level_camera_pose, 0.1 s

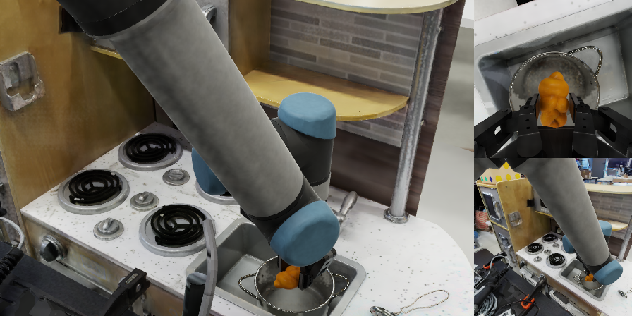R 92 671 673, 0 100 0, -65 0 76, 36. Camera 693, 0 56 83, 100 0 0
R523668418500600500435500576036

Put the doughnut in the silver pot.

R523677418500600500435499576000
